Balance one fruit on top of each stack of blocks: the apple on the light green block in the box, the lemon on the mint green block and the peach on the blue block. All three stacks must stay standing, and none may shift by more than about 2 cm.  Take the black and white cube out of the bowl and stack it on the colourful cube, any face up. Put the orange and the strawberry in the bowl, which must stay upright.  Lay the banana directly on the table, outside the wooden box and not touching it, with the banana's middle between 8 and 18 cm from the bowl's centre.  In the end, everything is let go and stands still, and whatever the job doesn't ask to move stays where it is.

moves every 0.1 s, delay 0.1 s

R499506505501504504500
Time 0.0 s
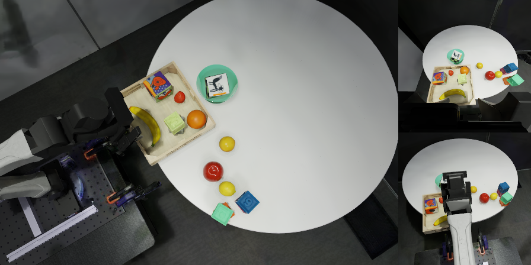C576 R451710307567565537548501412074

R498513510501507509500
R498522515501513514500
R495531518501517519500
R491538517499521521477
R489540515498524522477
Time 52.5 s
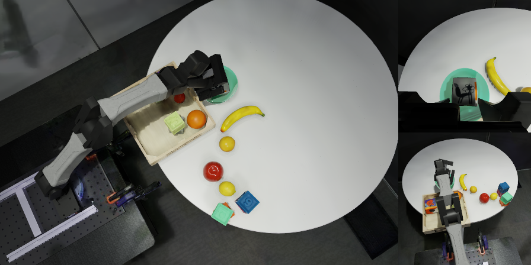C576 R507758360567568529524517405074

R501506501
R501507501
R502506501
R502508501
R501509501
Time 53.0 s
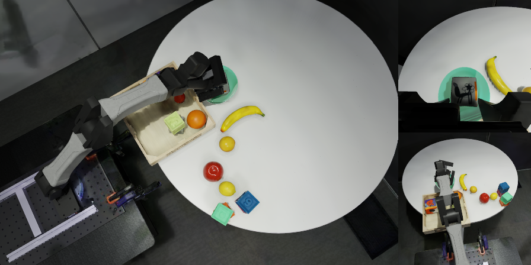C576 R507759359567568529524517405074

R501507501
R501506501
R501506500
R500506500
R500506500
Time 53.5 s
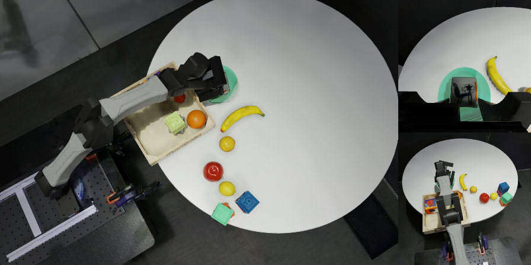C576 R507760360567567530525518405074

R499506500
R500505500
R500505500
R500505499
R500505500
R499505500
R499505500
R500505499
R500505499
R499505500
R499505500
R499505500
R499504499
R499505499
R500504499
R500503499
R499503500
R499502500
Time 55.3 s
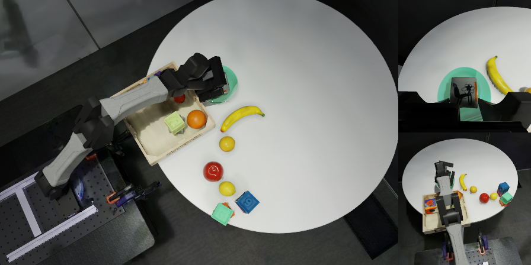C576 R507761360567567530525518405074

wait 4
R500503500
R500504500
R500504500
R500503500
R500502499
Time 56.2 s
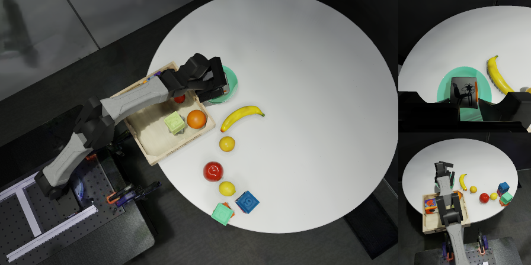C576 R507762360567568530525518405074

hold
hold
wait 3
R500500500500500500495
R500500500500500500495
R500500500500500500495
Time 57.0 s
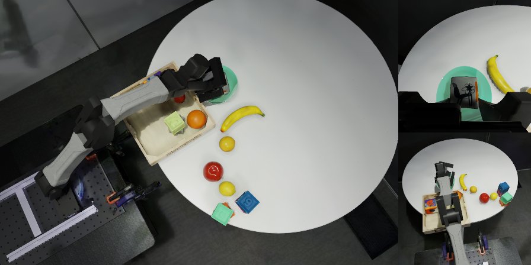C576 R507762360567568530525518405070

R500500500500500500495
R500500500500500500495
R500500500500500500495
R500500500500500500495
R500500500500500500495
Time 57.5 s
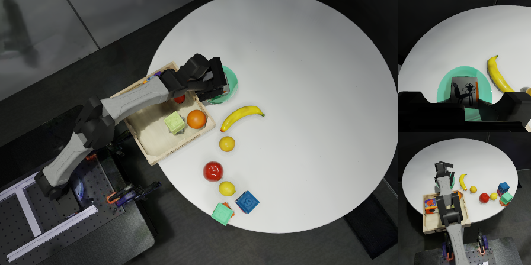C576 R507762360567568530525518405066

R500500500500500500507
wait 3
R501483501502500498500
R503465502504500495500
R503449502505500493500
R504433503507500491500
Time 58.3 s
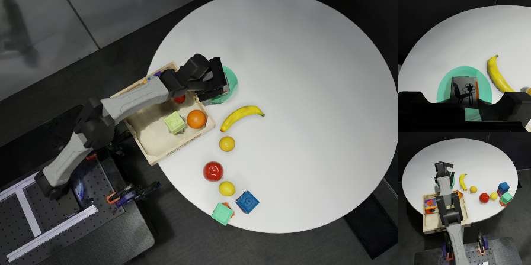C576 R507762360567568530525518405066

R501411505509500488500
R501417505508500489500
R497408506509499488500
R484410507506497491500
R483428506503497493500
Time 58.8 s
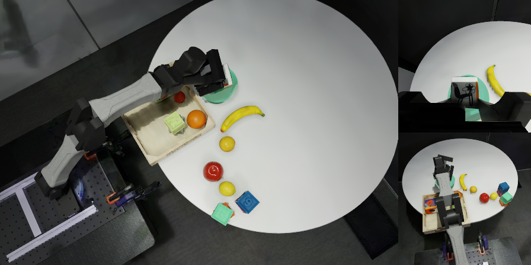C576 R508745361572560534526521406066

R473423508501495494500
R460420510499492495500
R466430505499494495500
R457425503498493495500
R456433500498493495500
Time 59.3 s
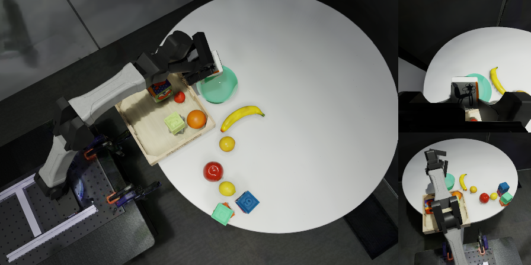C576 R497730365570560539534520408066

R452442496496493496500
R451449496496492497500
R460461493496494497500
R461477491495494498500
R459490488493494499500
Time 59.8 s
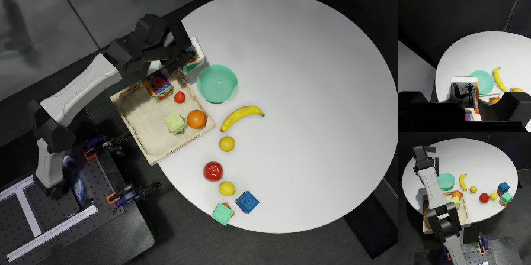C576 R481717367566561543544515411066

R455495489493493499500
R465487493496494498500
R469487494498494496500
R473490493499494495500
R471497491498494495500
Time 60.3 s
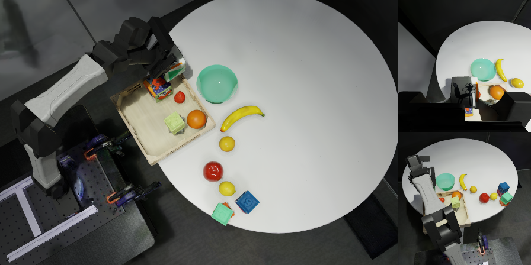C576 R466725364559570541551508414066

R478492497500495495500
R484489501502496494500
R489485502504497493500
R491484500504497493500
R493482501504497493500
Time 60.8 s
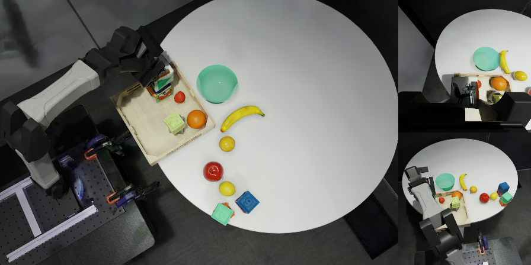C576 R456735361554575539556503417066

R497480504505498493500
R499480504505499493500
R500479504505499493500
R500479503505499493500
R500479504505499494500
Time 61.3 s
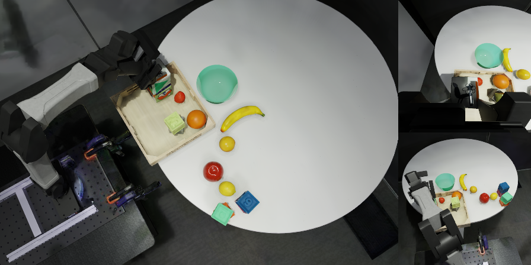C576 R454739360553575539558501419066

R500479504505499494500
R501478504505499494500
R501477504505499494500
R501475504505499494500
R502473505505500494500
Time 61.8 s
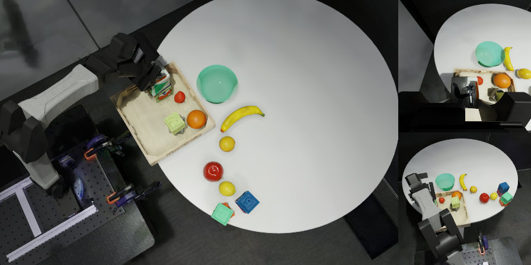C576 R453742360553576539559501419066

R502473505505500494500
R502473504505500494500
R502473504505500494500
R503475504505500495500
R503481503504500496500
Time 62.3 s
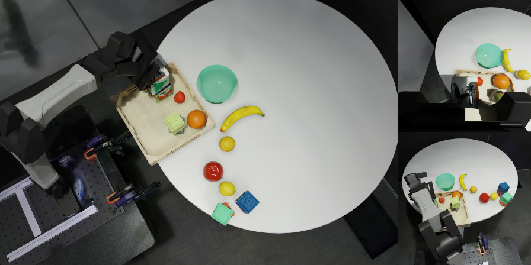C576 R453739360555574540559501419066

R502491502
R501498502
R501500501
hold
R500505501499500500490
R500508501
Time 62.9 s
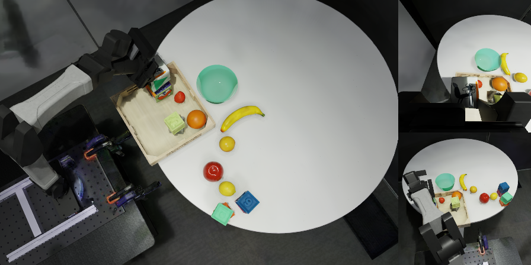C576 R453735361557571542559501419066

R500511501
R499514501
R499518500
R498521498497500502490
R497523497497501503490
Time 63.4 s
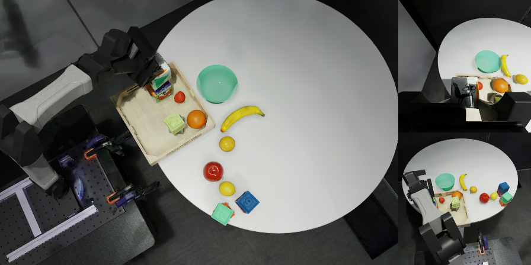C576 R454734362558569543559501419065

R497524497497501503490
R497524496496501503490
R497523496496500503490
R497521497497500503490
R497521497496500503490
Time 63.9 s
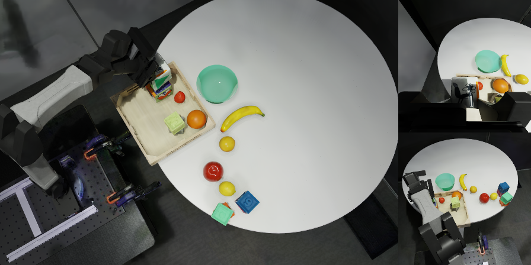C576 R454735362558569543559501419064

R497521496496500503490
R497521496496500503490
R497520496496500503490
R498515497497500503490
R499506499
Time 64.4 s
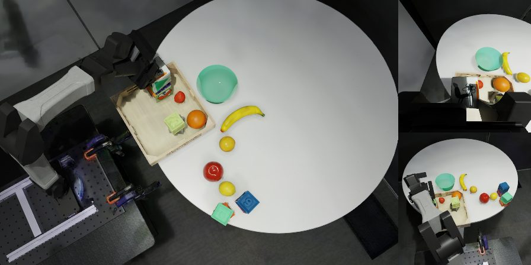C576 R453740361557571542559500419064

hold
R499498500
R499498500
R500498500
R499498500
R499498500
R499498500
R500498500
R500498500
R499498500
R500498500
R500498500
R500498500
R500497500
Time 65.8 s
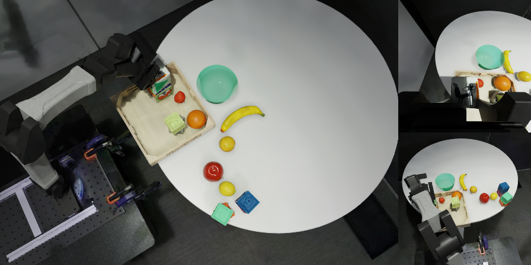C576 R453741361556572541559500419064

R501497500
R501497500
R501497501
R501497501
R501497501
R501497501
R501497501
R500498501
hold
R500499500500500499514
R500499500500501499510
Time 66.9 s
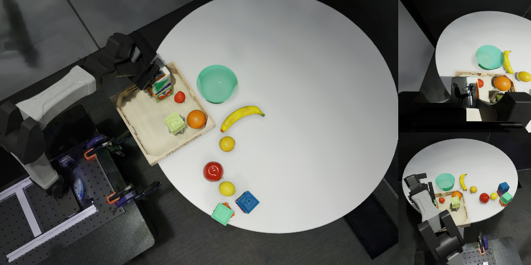C576 R453741361556572541559500419065

R500499500500501499508
R500499500
hold
hold
hold
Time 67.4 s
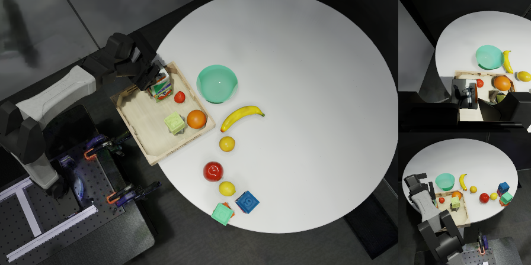C576 R453741361556572541559500419074

hold
hold
hold
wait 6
R501484498504500498500
R502467497507500496500
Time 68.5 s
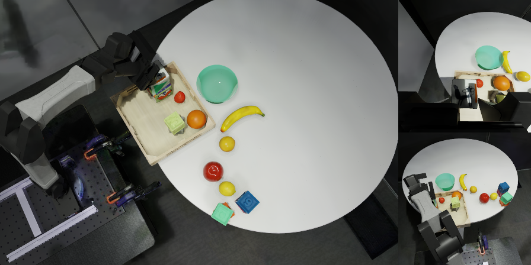C576 R453740361557571541558499419074

R501454493508499495500
R500450490508499496500
R497454480502496501492
R496459470497494506492
R499474460490491513490
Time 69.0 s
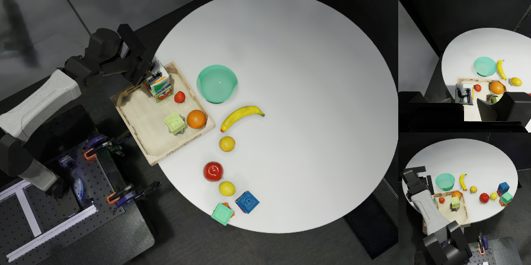C576 R453721359561562549559505419066

R498488453486489519494
R501514455484486524500
R503538461484484528500
R505561474485484528500
R504571483487485527500
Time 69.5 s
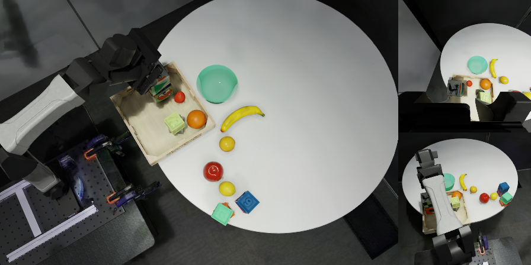C576 R460711344549573548564508423059

R504565490492487524500
R508554496497489519500
R513546501500490515500
R517545501501492513500
R519547503501493512500
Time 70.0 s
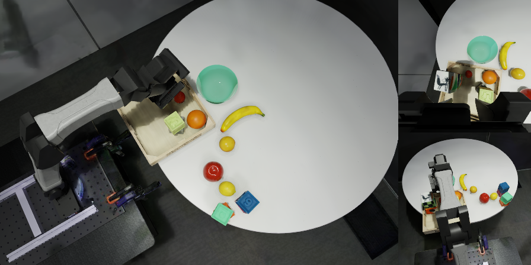C576 R466732341525586545568517429059

R519550503501494512500
R519550503501494512500
R512537502502495509500
R509534503502496508500
R506531504502496506500
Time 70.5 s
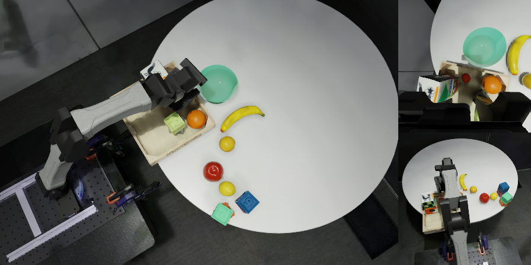C576 R474747342515587547569525432059

R508534506502497506500
R508536505501497506500
R507530503501498505500
R506524504501498503500
R505520505502498502500
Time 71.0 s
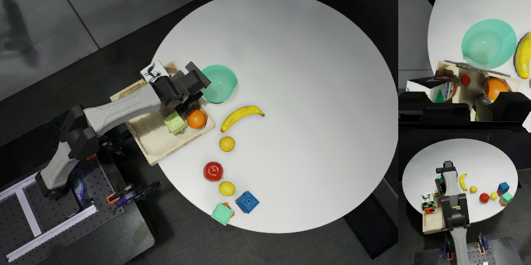C576 R475755344510588547569528433059

R505520506502498502500
R503523506501498503500
R501525506500498503500
R501524506500499503500
R501523506501499503500
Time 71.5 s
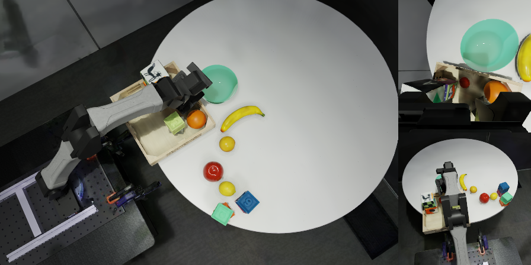C576 R476757345510587548569528434059

R500521505500499503500
R498520504500498504500
R497520503500498504500
R497519502500499504500
R497518502500499504500
